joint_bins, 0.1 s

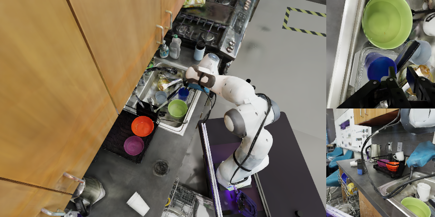R joints -74 11 -3 -121 27 135 8, 565 182 240, 2 33 -95, 25 91 32, 23. Camera -182 421 1445, 45 -4 -89, -10 -99 0

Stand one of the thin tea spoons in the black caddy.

127 134 126 134 130 128 138 70
